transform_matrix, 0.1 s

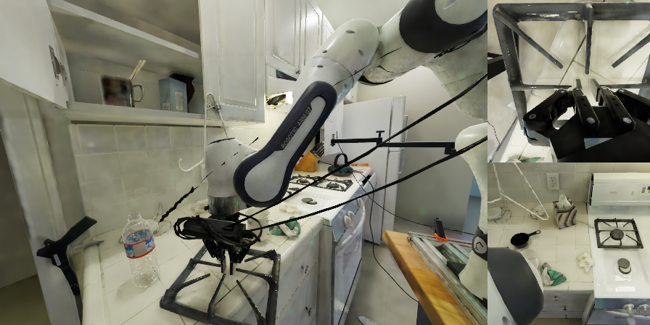R 597 214 27, 0 1 -100, 98 18 0, 18. Camera 375 531 376, 45 -88 -15, -89 -45 -3
matrix: -0.183 0.983 -0.001 0.597 0.983 0.183 0.006 0.214 0.006 0.000 -1.000 0.027; gripper: 0.018

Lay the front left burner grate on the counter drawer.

matrix: -0.194 0.981 -0.008 0.592 0.981 0.194 0.002 0.213 0.003 -0.008 -1.000 0.023; gripper: 0.053
